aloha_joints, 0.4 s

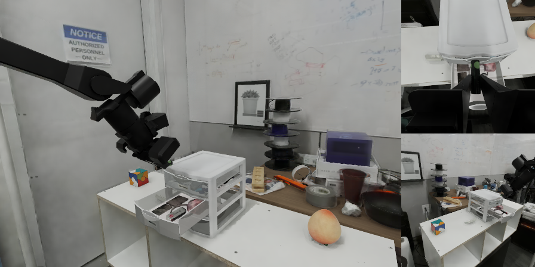R joints -8 108 86 -33 -3 -4, 485 -57 209, 57 -3 -82, -4 -100 1, 12. Camera 149 -480 390, 75 64 -19, 64 -77 -4
[-0.134, 1.886, 1.498, -0.573, -0.049, -0.078, 0.14]

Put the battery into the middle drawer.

[-0.132, 1.993, 1.232, -0.228, -0.048, -0.077, 0.08]
